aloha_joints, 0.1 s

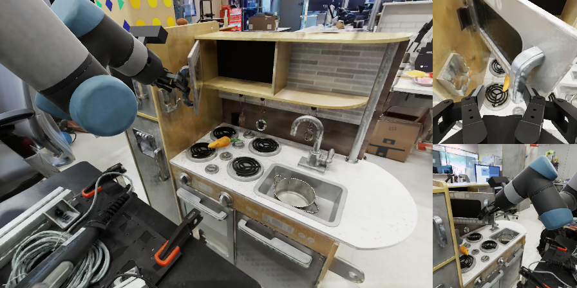R joints -186 -72 136 -203 -78 -11, 567 126 386, 75 13 -65, 17 -98 0, 54. Camera 195 -331 571, 63 55 -54, 63 -78 -5
[-3.250, -1.257, 2.375, -3.538, -1.357, -0.186, 0.63]

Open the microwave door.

[-3.192, -1.260, 2.382, -3.555, -1.434, -0.119, 0.64]
